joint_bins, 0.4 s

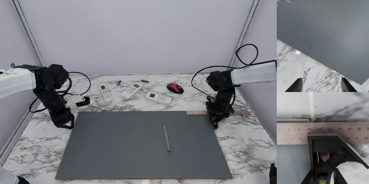R joints 13 112 71 -50 0 14, 336 -327 24, 0 -1 -100, -3 -100 1, 29. L joints -15 87 66 -62 7 43, 271 302 123, 9 -14 -99, -86 -51 -1, 55. Camera -186 36 656, 76 -2 -65, -3 -100 -1

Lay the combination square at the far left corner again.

137 115 148 92 127 119 0 128 128 128 128 128 128 151
